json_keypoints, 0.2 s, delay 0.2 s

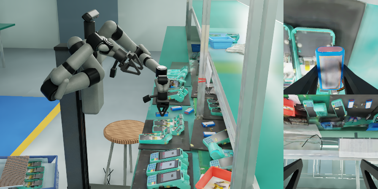R 280 -261 400, 80 -3 -60, 3 100 -1, 89. L 378 10 72, -1 1 -100, -16 99 1, 36. Camera 448 -1751 828, -10 93 -34, 99 10 0
{"right": {"points": [184.1, -257.0, 472.6, 278.3, -315.1, 401.0, 281.5, -206.0, 399.9]}, "left": {"points": [378.8, 8.2, 191.8, 373.1, 37.0, 72.2, 382.2, -17.8, 71.4]}}

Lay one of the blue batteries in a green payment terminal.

{"right": {"points": [184.2, -255.3, 474.3, 278.4, -313.6, 402.9, 281.7, -204.5, 401.7]}, "left": {"points": [380.0, -19.5, 187.3, 378.8, 3.6, 67.5, 381.9, -40.3, 67.1]}}
